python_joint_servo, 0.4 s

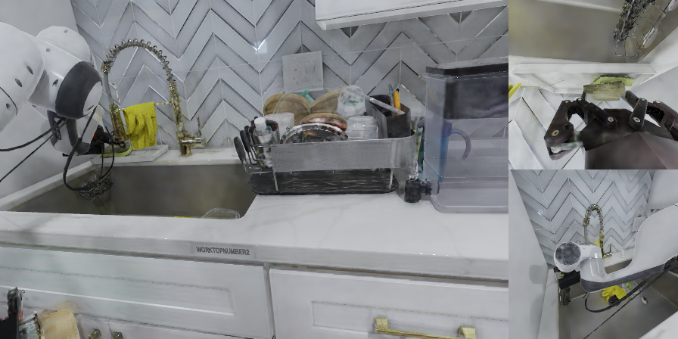R joints 34 54 43 -77 -95 145 77, 784 -410 50, 53 -54 -65, 72 69 0, 87. Camera -470 -184 298, 78 -53 -32, -59 -80 -11
arm.servo_j([0.600, 0.943, 0.748, -1.336, -1.658, 2.531, 1.346])
arm.gripper.move(0.087)

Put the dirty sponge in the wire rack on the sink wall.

arm.servo_j([0.595, 0.932, 0.750, -1.349, -1.654, 2.528, 1.346])
